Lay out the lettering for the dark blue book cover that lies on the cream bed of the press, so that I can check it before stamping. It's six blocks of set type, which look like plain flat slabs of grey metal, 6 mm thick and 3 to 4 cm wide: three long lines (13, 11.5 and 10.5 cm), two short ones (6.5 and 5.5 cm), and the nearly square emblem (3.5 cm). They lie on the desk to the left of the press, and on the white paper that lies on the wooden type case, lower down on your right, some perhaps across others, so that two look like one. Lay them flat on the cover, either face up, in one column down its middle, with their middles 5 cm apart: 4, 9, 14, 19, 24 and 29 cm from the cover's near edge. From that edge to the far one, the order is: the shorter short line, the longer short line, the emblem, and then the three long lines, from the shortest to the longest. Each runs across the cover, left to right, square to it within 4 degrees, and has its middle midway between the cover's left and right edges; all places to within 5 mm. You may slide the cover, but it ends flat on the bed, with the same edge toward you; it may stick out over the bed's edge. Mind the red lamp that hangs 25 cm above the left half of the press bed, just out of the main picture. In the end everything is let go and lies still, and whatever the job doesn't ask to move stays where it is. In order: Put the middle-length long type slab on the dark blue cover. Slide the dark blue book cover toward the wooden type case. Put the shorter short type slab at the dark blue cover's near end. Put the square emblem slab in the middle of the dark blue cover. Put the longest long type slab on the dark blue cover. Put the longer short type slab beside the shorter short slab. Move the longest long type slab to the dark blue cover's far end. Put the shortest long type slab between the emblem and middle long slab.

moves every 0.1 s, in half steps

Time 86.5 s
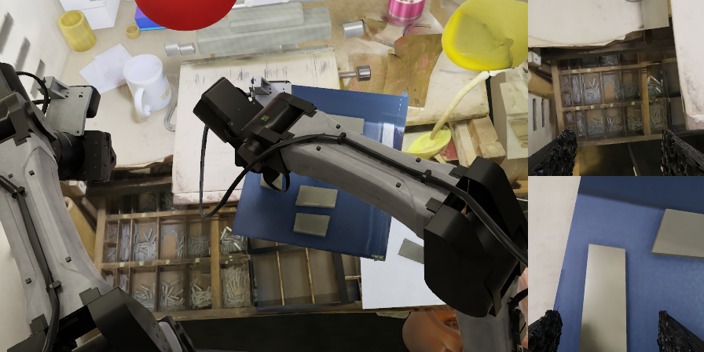C559 R492665366505579561600500492059 L425648348504588548600499493050

R494508515506502497500
R494506515506502497500
R495508513506502497500
R495506513506502497500
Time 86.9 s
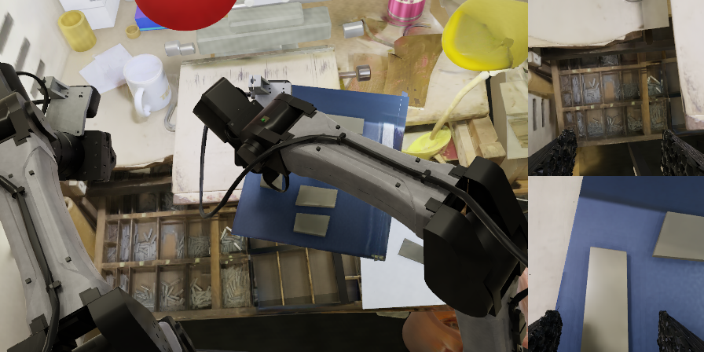C559 R491665367505579562600500492059 L425648348504588548600499493050

R495508511
R497512506
R496510504
R498504500
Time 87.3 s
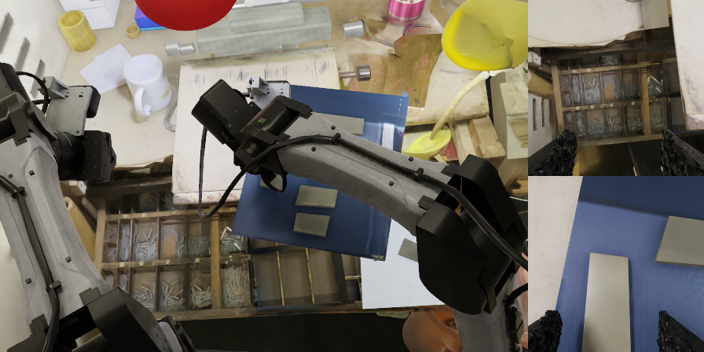C559 R491666368506577563600499491059 L425648348504588548600499493050

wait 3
R496502498
R494504499
R496512500
R498518502
R500518500
